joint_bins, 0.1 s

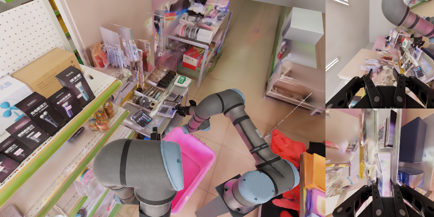R joints -95 -172 -84 39 126 65, 751 -343 55, 70 53 -49, -38 -31 -87, 35. L joints -119 -126 -145 93 96 79, 393 -34 481, 92 -39 2, -6 -18 -98, 68. Camera 16 107 1186, 56 -26 -79, -42 -91 0

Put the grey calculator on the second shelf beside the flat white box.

128 129 127 128 128 128 1 128 128 128 128 128 128 196
